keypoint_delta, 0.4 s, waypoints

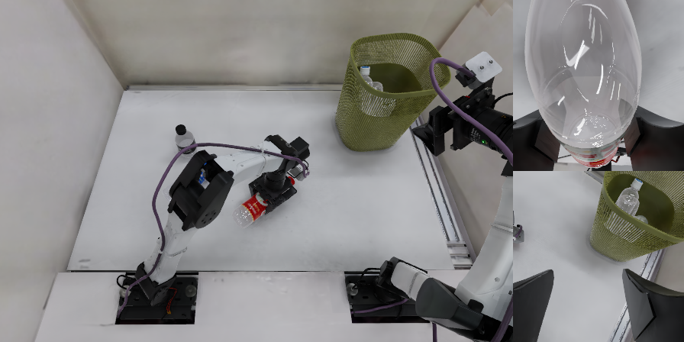R 355 457 382, -37 42 83, 84 -24 49, 72. L 17 837 362, -6 100 -5, 65 0 -76, 53. Camera 852, 0 87 50, 100 0 0

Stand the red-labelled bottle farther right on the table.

R500500500496501498504499502 L498494500473500533527500471
